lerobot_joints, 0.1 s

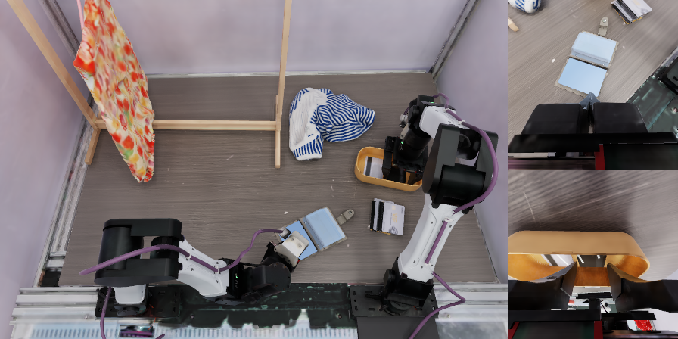R joints -13 118 80 -52 0 2, 331 -378 17, 0 0 -100, -25 -97 0, 63. L joints -88 103 33 33 -39 -24, 106 -68 24, 64 -61 -47, -69 -73 0, 0. Camera -172 0 960, 50 2 -87, 0 -100 -3
{"right_j1.pos": -13.2, "right_j2.pos": 117.7, "right_j3.pos": 80.1, "right_j4.pos": -52.0, "right_j5.pos": 0.1, "right_j6.pos": 1.6, "right_grip.pos": 72, "left_j1.pos": -88.0, "left_j2.pos": 103.0, "left_j3.pos": 33.5, "left_j4.pos": 32.9, "left_j5.pos": -38.5, "left_j6.pos": -24.4, "left_grip.pos": 0}

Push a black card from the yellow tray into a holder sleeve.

{"right_j1.pos": -13.1, "right_j2.pos": 117.7, "right_j3.pos": 79.7, "right_j4.pos": -51.5, "right_j5.pos": 0.2, "right_j6.pos": 1.9, "right_grip.pos": 58, "left_j1.pos": -88.0, "left_j2.pos": 103.0, "left_j3.pos": 33.5, "left_j4.pos": 32.9, "left_j5.pos": -38.5, "left_j6.pos": -24.4, "left_grip.pos": 0}
